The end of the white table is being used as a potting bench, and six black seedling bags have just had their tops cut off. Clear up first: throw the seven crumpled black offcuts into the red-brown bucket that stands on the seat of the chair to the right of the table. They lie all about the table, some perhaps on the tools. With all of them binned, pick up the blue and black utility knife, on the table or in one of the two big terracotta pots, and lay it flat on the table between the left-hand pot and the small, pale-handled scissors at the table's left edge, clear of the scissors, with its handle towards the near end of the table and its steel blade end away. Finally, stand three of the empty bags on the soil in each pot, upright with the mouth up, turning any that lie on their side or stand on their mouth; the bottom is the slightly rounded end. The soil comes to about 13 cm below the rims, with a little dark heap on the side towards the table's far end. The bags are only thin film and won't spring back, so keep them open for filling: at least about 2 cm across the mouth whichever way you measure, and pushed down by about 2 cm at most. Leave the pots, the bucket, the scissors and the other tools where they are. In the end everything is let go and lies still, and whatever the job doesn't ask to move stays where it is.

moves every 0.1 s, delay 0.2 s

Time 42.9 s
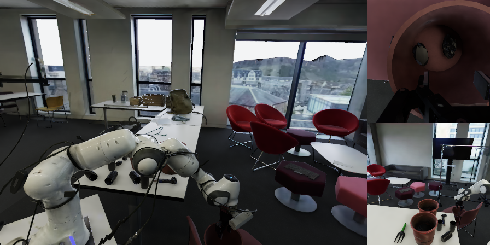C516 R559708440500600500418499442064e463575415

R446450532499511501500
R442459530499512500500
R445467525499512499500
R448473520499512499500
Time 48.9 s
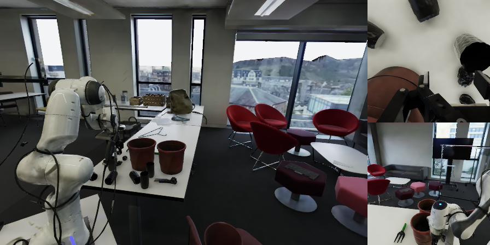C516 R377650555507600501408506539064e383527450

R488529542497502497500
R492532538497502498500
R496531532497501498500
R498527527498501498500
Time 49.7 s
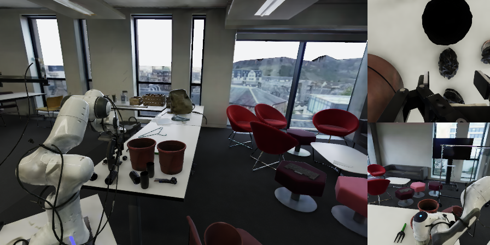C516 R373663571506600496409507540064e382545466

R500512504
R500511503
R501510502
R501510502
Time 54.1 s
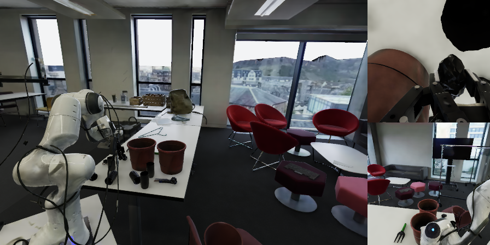C516 R384664565533594512419521555037e375537459

R520478438501499503490
R520480438500499504490
R525483441499498505490
R530484444499497506490
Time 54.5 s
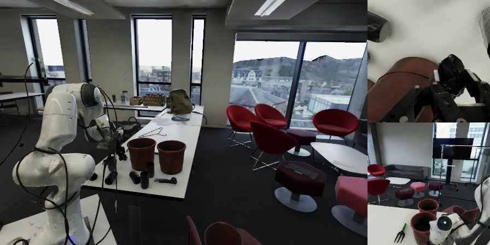C516 R390658552532594513419520556037e377527450

R534485448498495506490
R538486452498495506490
R539487457497495507490
R539488460497495507490
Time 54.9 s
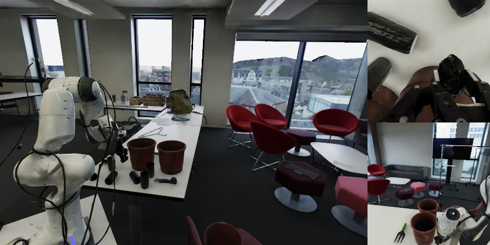C516 R400655540528595512418517554037e382520441

R541489464498495507490
R541490468498495507490
R541490470498495507490
R542491472498495506490
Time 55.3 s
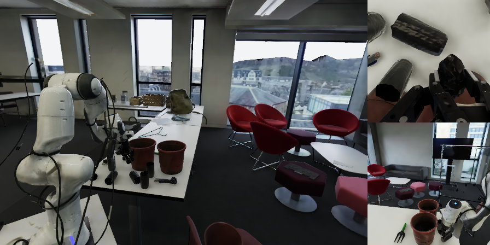C516 R413653531523597510416515552037e387517435

R542491473498495506490
R542492474498495506490
R543493475499495506490
R543494475499495505490
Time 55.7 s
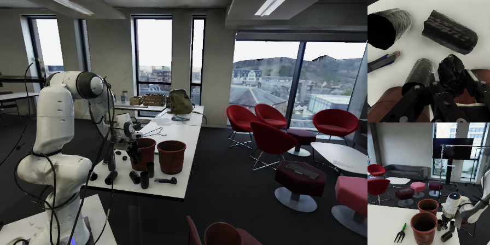C516 R426651526519598508414512549037e391515432

R543494475498495505490
R542496474498495505490
R542497474498495505490
R542498474498495505490
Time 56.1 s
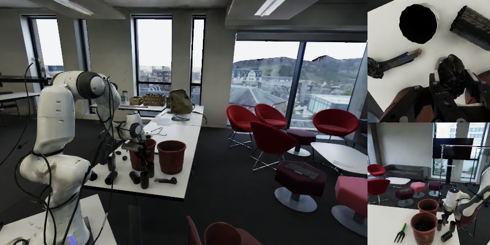C516 R440651520515599507412510546037e395515430

R541502474498495504490
R540505473498496504490
R540509473498496504490
R539512473498496504490
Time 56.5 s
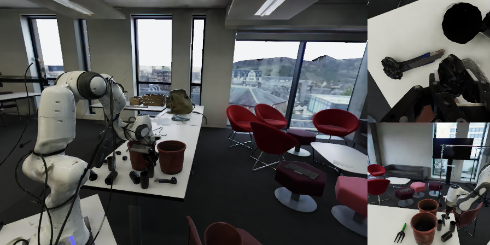C516 R453651514512599507410508543037e399515429

R540514473498496504490
R540515473498496504490
R540516473499496504490
R539516473499496504490
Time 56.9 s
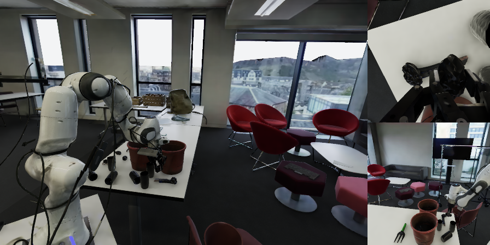C516 R465654506509599505409507541037e403516430

R539517473499496503490
R539517473499496503490
R539517473500496503490
R539517473500496503490
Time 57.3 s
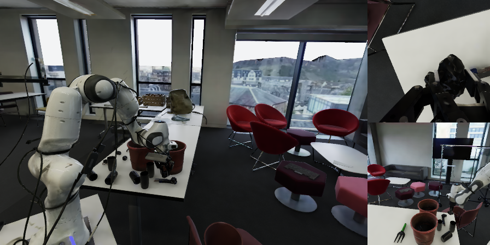C516 R476659497507600503408505539037e409519431

R539517473500496503490
R538517474500497502490
R537517474500497502490
R537517474501497502490
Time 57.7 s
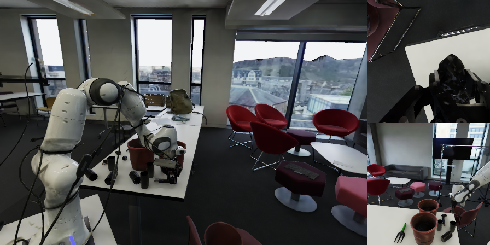C516 R488663488505600502407504537037e415522432

R538518474501496502490
R539518474501496503490
R539518475501496502490
R538518476501497503490
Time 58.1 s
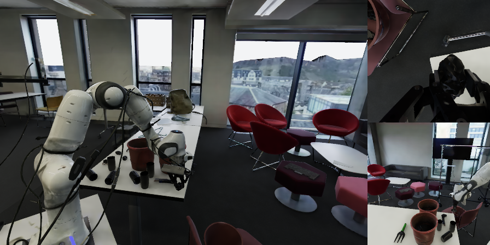C516 R499668479504600501406504535037e422525432

R537518477501497503490
R537518477501497503490
R537519477501497503490
R536519477501497504490
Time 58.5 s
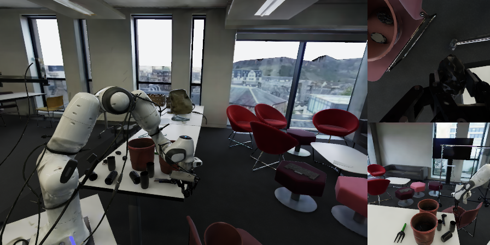C516 R511673471504600500406504533037e429530432

R537519477502497504490
R537519477502496504490
R538519478502496504490
R538520478502497503490
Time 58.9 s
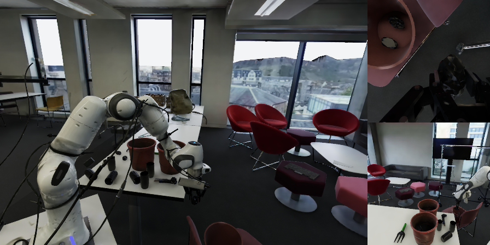C516 R522678463503600499405503532037e437536431

R538521479502497503490
R538521480502497503490
R539522480502497503490
R540522480502497503490
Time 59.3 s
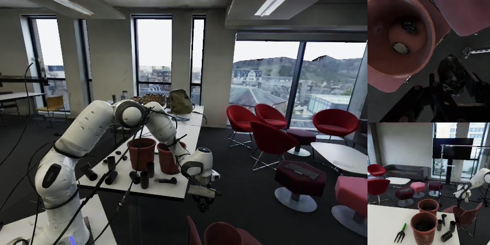C516 R533684455503600499405503530037e444543428

R540522481502497503490
R540524481502496503490
R540526482502496503490
R539527482502496503490
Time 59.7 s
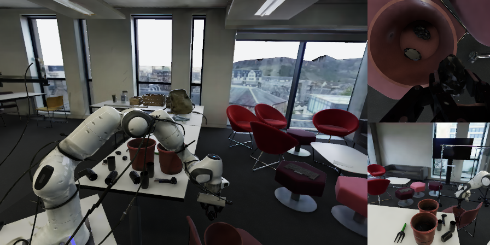C516 R543690448502600498404502529037e451553426

R535530485503497503490
R529531489503497502490
R524529493503497502490
R519525496502497502490
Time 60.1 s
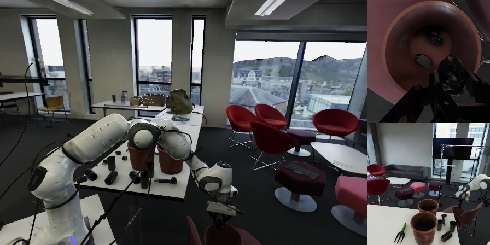C516 R553698441500600498404501527037e457563423

R516520498502497502490
R513514499502498501490
R509511500502498501527
R506509500502498501527
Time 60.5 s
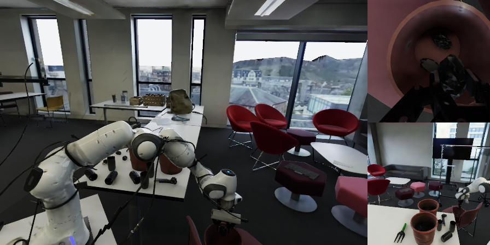C516 R557705440500600498404501527037e460572422

R504509500502498502527
R503508500503498502519
R503509500503498502510
R503508500503498502500
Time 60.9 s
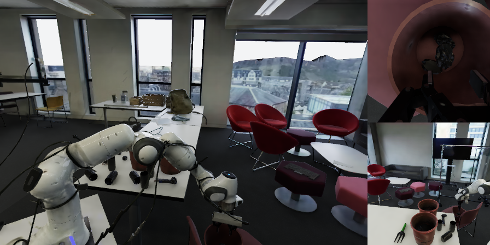C516 R558708440500600498404501527063e461576422

R503505500502498501500
R502502501502498501500
R502500501502498501500
R502499501502498501500
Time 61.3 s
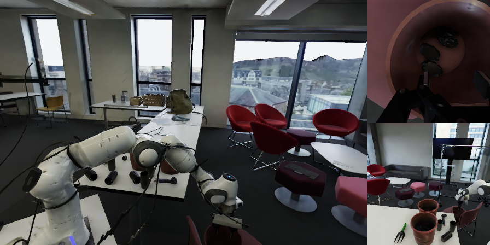C516 R558710440500600498404500527064e461578422

R502498501502498501500
R502499501502498501500
R501499500502498501500
hold
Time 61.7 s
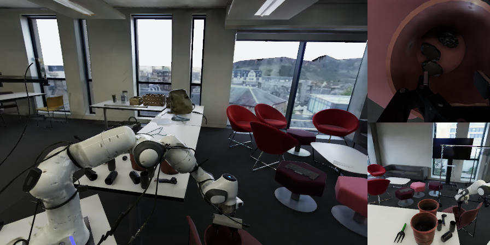C516 R558710440500600498403500526064e461578421

hold
hold
hold
hold
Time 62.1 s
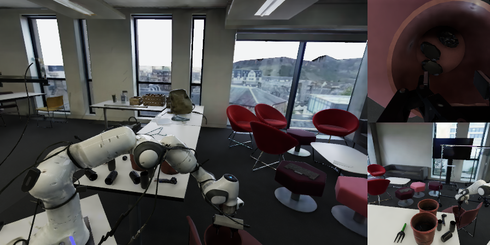C516 R558710440499600500403499525064e462578421

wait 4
R494480505
R489461510
R476449522500499500500
R461442532
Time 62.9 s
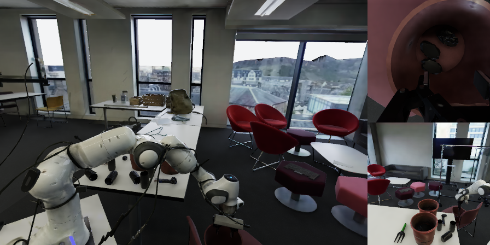C516 R559708441500600500403500525064e461575421

R451449534499499502500
R447457532
R448465527498500501500
R451470523
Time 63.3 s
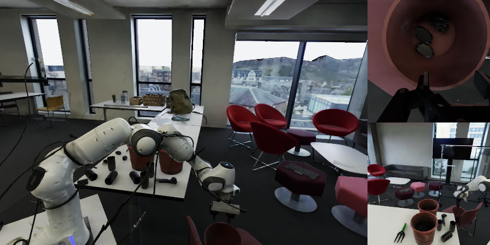C516 R552694452499600501402499521064e457564425

R454472521
R457473521499501499500
R457473522
R458473523499501498500
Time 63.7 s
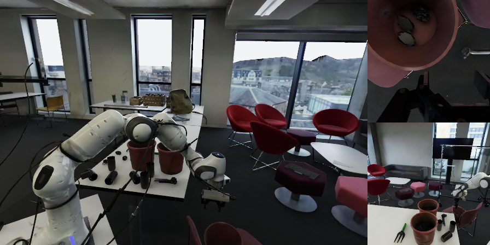C516 R541688462497600501402497519064e451554429

R458473523498501497500
R458473523498501497500
R458474523498501497500
R460474522498501497500
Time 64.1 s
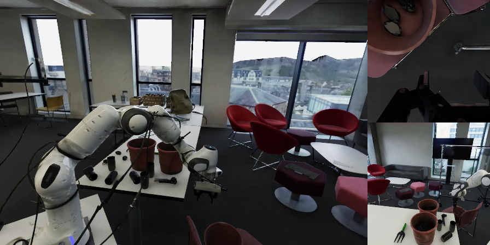C516 R531682472496600502402496517064e445547432

R460474521498500497500
R461475521498500497500
R460475521498500497500
R460475521498501497500
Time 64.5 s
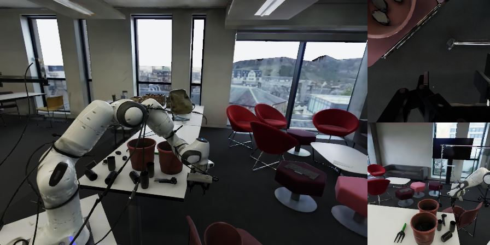C516 R521675482496600501401496515064e438541435

R460475521498501497500
R460476520
R459476520498501498500
R459477520498500498500
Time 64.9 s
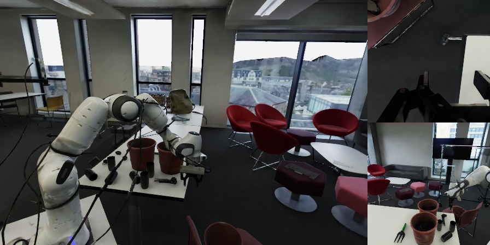C516 R511670492497600501401497513064e432536437

R459477519
R459478519
R459479519498501499500
R461482517498500499500
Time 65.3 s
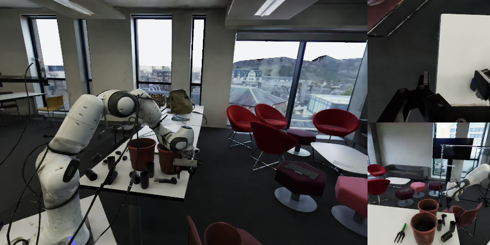C516 R501664502498600502401498511064e427532438

R469486509
R473492505497501499500
R477497502497502498500
R479500502497502498500
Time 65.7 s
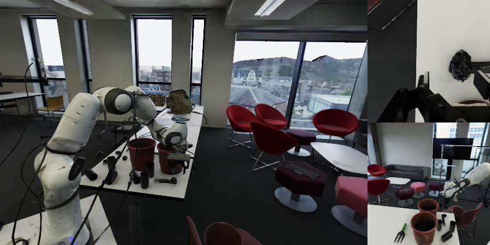C516 R493661510497600502400497509064e423530439

R480500502497502498500
R484500500498502498500
R488502497498502498500
R492505494498502498500
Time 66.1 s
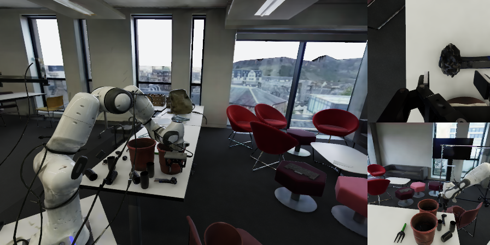C516 R488661513497600502400497509064e421530440

R494508493498502498500
R495510494498502498500
R496511495498502498500
R497510496499502497500
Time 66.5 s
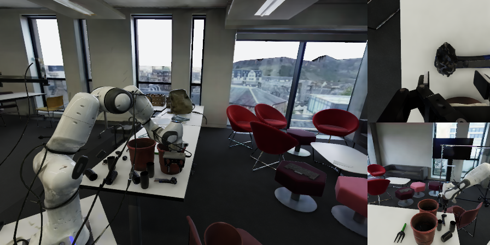C516 R486662513496600501400496508064e421530441

R498507496499502497500
R499504497499502497500
R499502497499502497500
R499502498500502496500
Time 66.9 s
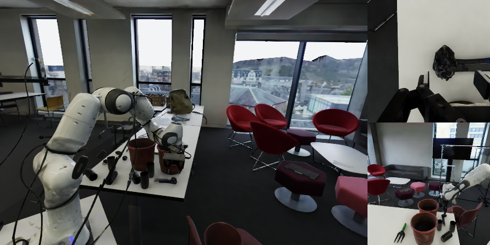C516 R486664513496600500400496508064e421531441

R499502498500502496500
R498502497500502497500
R498501497
R498499497
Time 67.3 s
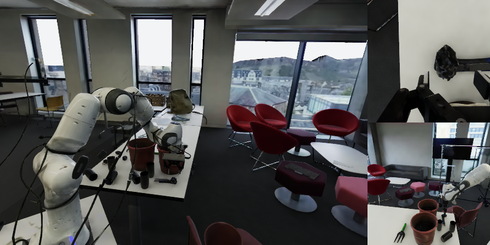C516 R486665513498600500400498509064e421531441

R500497497
R500496498
R500496498
R500497498
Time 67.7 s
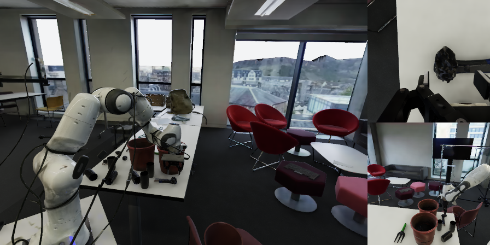C516 R486666512499600500401499510064e421531441

R500498498
hold
hold
hold
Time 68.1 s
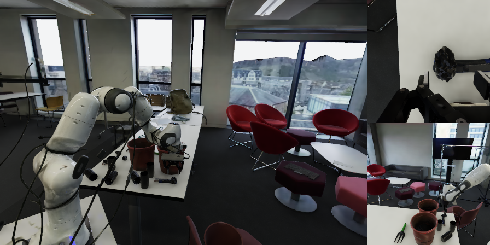C516 R485665512499600500401499510064e421531441

hold
R503511501499498500500
R505520503499496500500
R506524504500495500500
R506528505500495500500
R506527506501496500500
R506523506501496500500
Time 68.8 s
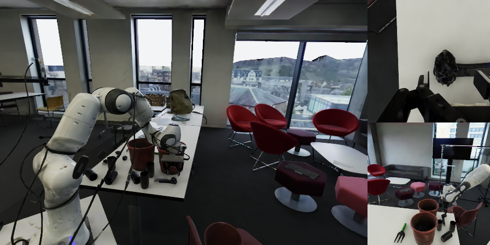C516 R485668511499600499400499509064e421532442

R506519507501496501500
R505516507501497501500
R505515507501497501500
R505514507501497500500
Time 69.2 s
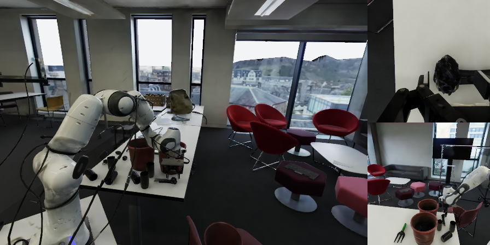C516 R485673511499600499400499508064e423534444

R505515507501497500500
R505513507501497500500
R505511507501497501500
R505509507
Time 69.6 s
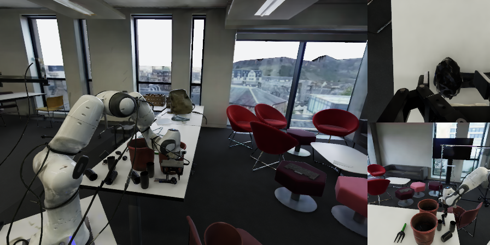C516 R485675510499600499400499508064e423535444

R505506508501497501500
R505506508501497500460
R505506508501498501460
R504506506501498501460
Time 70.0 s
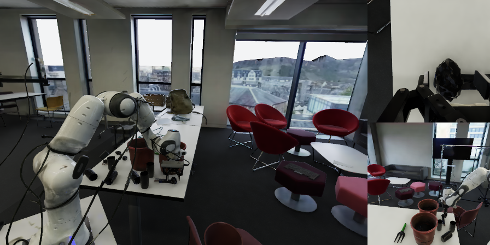C516 R485676511499600499400499507061e424536445

R502505505501499501460
R501503503501499501460
R498504501501500501469
R497504500500500501469
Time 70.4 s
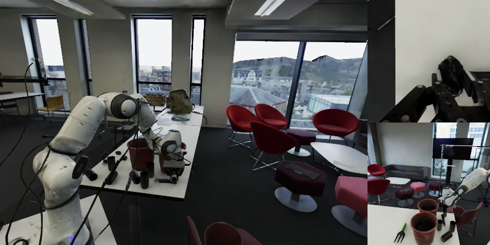C516 R487677512500600499400500505031e425537445

R497503500500501501469
R497503500
R497503500
R497503500
R497503500
R497503500
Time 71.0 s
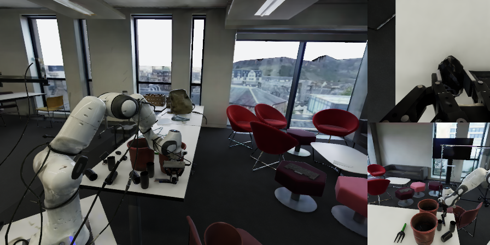C516 R487677512499600500400499505031e425537445

R497503500
R497503500
R497503500
R497503500
R497503500
R497503500
R497503500
R497503500
R497503500
R497503500
R497503500
R497503500
R502486495
R508469490
R518470480
R527471470
R531476463
R532483461499501501490
